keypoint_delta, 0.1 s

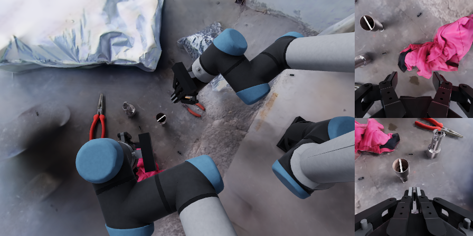R -5 734 201, -50 82 -28, -47 1 88, 5. L -134 664 -4, 0 100 1, 21 0 -98, 60. Camera 860, 0 98 17, 100 0 0

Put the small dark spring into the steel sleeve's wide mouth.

R496495495492485480493484469 L494494488499501504501501495
